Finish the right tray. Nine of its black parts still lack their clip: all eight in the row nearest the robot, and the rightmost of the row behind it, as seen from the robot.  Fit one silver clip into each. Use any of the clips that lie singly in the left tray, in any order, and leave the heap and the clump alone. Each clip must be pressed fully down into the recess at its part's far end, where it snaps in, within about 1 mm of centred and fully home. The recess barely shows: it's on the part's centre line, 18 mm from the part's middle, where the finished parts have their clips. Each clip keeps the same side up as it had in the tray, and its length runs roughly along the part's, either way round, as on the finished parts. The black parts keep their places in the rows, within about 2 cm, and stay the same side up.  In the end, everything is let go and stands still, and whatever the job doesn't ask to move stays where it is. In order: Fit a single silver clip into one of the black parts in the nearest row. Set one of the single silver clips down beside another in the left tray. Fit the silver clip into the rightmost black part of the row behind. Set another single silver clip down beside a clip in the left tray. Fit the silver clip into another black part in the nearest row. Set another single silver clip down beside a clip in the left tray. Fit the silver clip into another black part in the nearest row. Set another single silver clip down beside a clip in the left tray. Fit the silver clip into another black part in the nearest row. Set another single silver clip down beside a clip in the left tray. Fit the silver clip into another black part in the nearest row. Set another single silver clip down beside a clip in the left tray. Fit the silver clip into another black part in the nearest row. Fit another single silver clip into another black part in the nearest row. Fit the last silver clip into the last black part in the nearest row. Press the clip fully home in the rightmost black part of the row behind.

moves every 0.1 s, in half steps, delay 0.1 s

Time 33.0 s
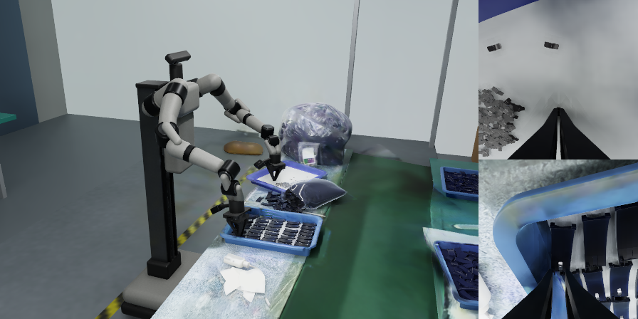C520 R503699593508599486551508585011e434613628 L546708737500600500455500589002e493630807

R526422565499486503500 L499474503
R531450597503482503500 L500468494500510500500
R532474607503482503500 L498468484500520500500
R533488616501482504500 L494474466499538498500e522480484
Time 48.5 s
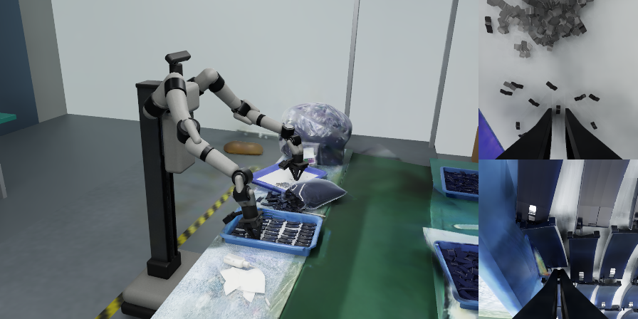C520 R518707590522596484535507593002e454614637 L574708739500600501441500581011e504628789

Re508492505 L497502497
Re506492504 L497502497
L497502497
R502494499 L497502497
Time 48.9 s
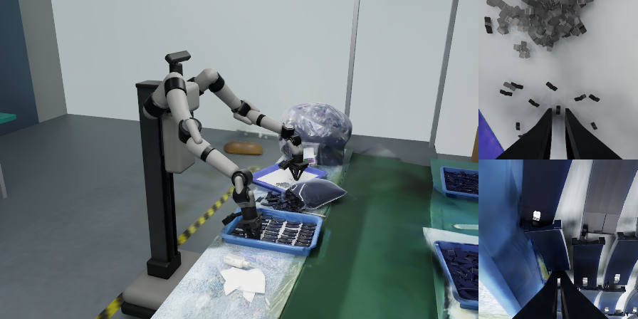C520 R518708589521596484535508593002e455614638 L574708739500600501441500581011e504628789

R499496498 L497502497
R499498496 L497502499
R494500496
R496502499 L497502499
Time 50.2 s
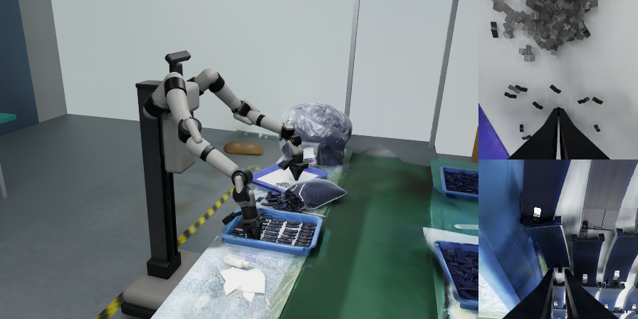C520 R518707590522596485535507593010e453612637 L574708738500600500441500581002e504628789

R500444500 L500502506
R499428504499498503500 L499502504
R504426535501494504500 L501488502
R510432556499494504500 L501474502
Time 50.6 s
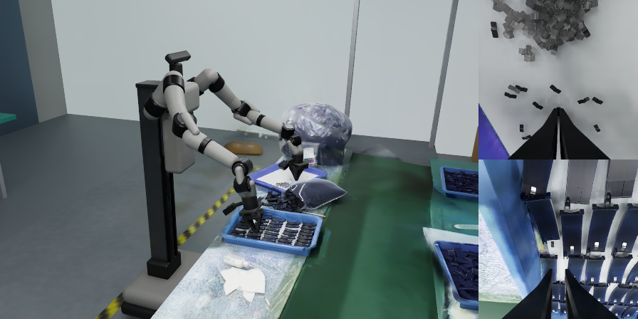C520 R519696592521597486534507594010e450606634 L574708738500600500441500581002e504628789

R510458581503492508500 L491464499501508502500
R513476589503490508500 L486460497502514499500
R513492593503490508500 L464466490501526497500
R513498595503490508500 L449470482499536498500
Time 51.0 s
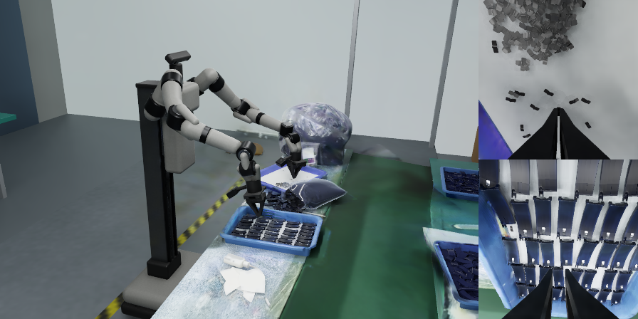C520 R522689612517598489528506596010e446599632 L569703736500600500450500587002e503626793

R513498595503490508500 L428480477500540500500
R518498602505488507500 L418488474502538499500
R521498605505488507500 L418494472502540499500
R520498603504488505500 L423504477500540500500
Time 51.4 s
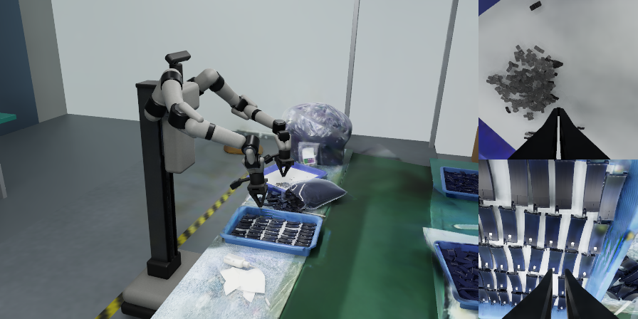C520 R524689628513599491522506597010e448598633 L554700731499600500474500596002e501624798

R519498606504488505500 L445510484499532498500
R519498606503488508500 L458516485499528498500
R523498604503488508500e535520521 L478518491499518498500
R524496606504488505500e536522523 L489516493499512498500
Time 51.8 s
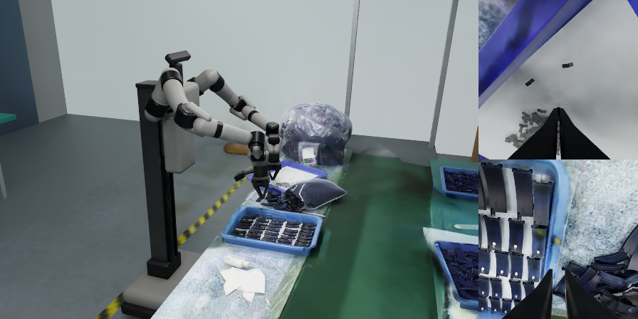C520 R528689651508599493514505599010e455600637 L542705728499600501497499600002e500624800

R519500606506492504500 L500510494499506498500
R513506606504492505500 L502506493
R517502589503494503500 L503504497
R517496570 L503504497
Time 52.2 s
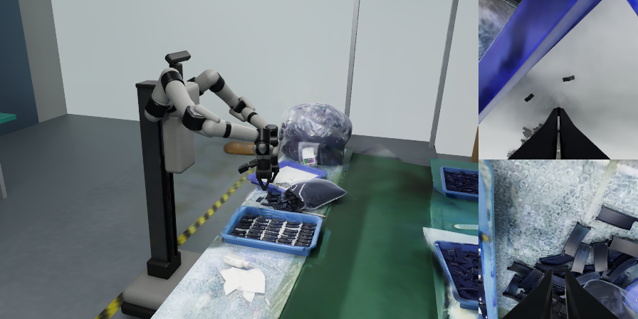C520 R530689669505600497508503600010e460602641 L541707728499600501499499600002e500626799

R512498534 L503500497
R503500509 L503498497
L503496497
L503496497
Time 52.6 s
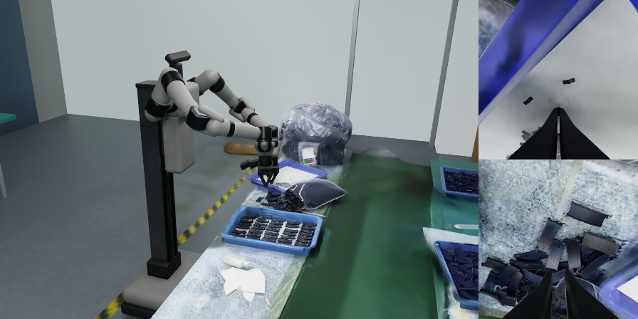C520 R532689676505600498507502600010e463603644 L541707728499600501499499600002e499626799

R503502497 L503496497
R503502497 L503496497
L503496497
L503496497
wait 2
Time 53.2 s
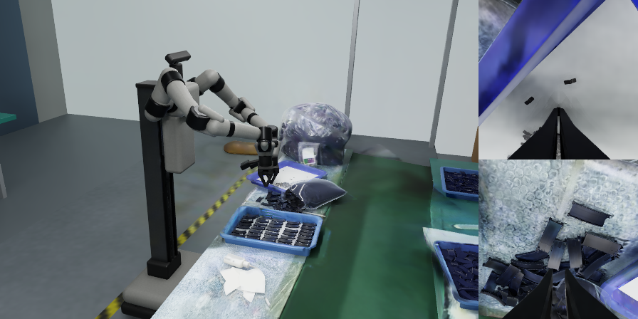C520 R532689676505600498508502600010e463603644 L541707727499600501500499600002e499626799

hold
hold
R501500502500500500508 L500498500500500500517
R501500502500500500508 L500498500500500500517
R501500502500500500505 L506482506499498498510
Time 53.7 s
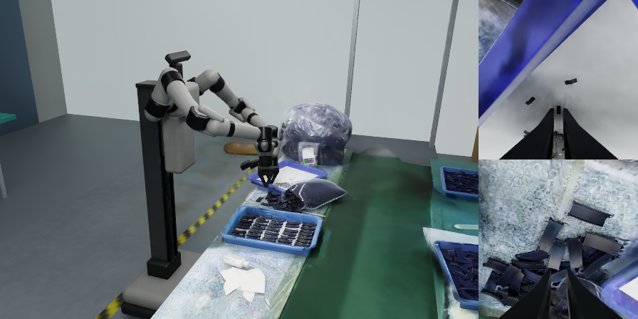C520 R532689676505600498508502600017e463603644 L541707727499600500500500600017e499625800

L511468513499496498500
R503500520 L529462534501492496500
R507500542500498500500 L546466551502490495500
R510500575503494501500 L565476574504488494500
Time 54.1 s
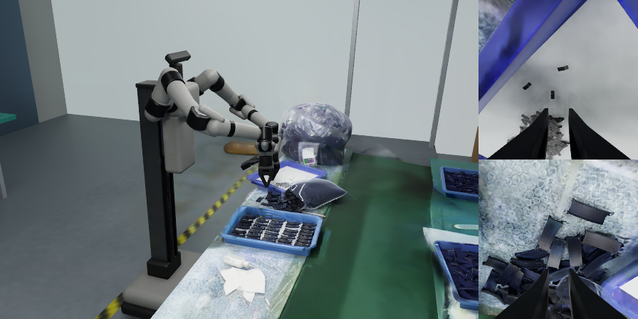C520 R533689679505600497508503600017e465603646 L545702732501600500497500600018e500622802

R513498589501494504500 L574484582502488493500
R517498611501496504500 L575494590502486493500
R519498629503494503500 L572498589502488495500
R521502639505494502500e544536569 L574498586502490495500
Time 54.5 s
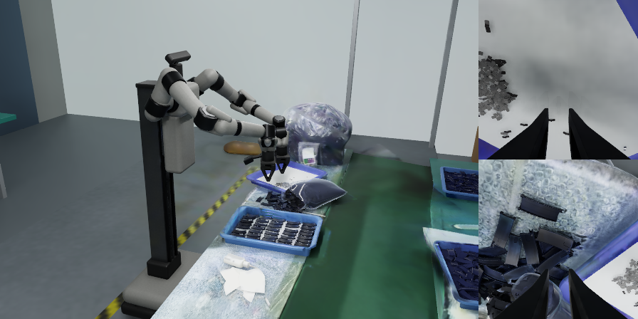C520 R536689695503600497506503600017e471606653 L558700746504600501490500599018e500618805

R518508638503494503500e542542576 L575498583500488494500
R512532621504496505500 L569500573500488494500
R510548605503494503500 L561504563500490494500
R506558568503496503500 L549512546500492494500e508522480
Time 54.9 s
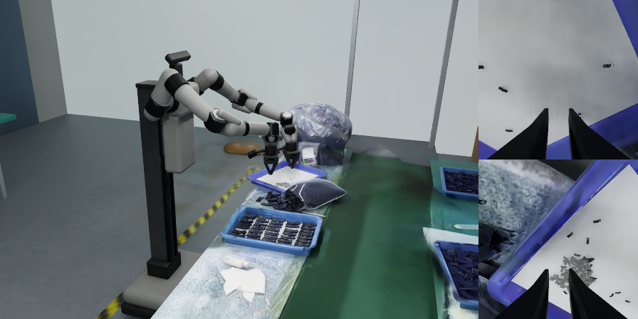C520 R541694721502600497502503600017e479613670 L574701765509600503481499598018e501618803

R500560547506496504500 L539516537499492496500e507524478
R496548525505496502500 L519524517
R493536515 L503532508500498500500
R494516513 L499518498
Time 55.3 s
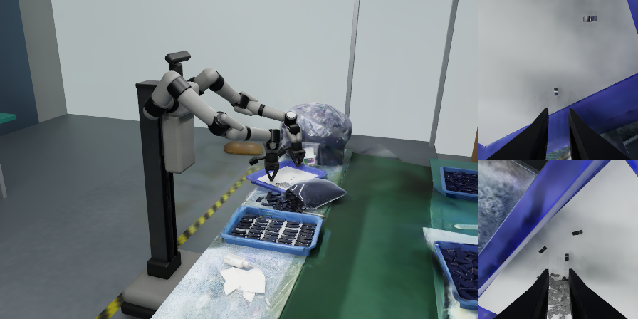C520 R541704726501600498501502600017e481618678 L579704771511599504478499598018e503621800

R496504508 L502504499
R498500505 L504498501
R498500505 L504498501
R498500505
R498500505
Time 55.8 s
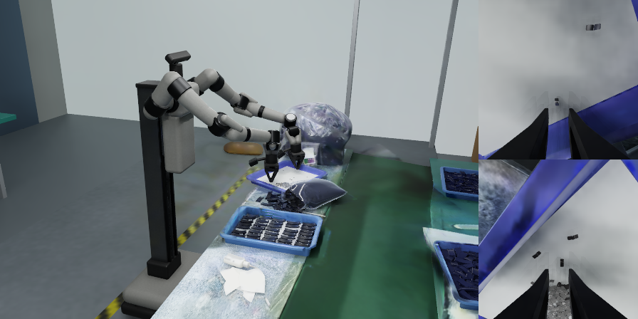C520 R541705726501600498501502600017e481619679 L579705771511599504478499598018e502622799

R497502503
hold
hold
hold
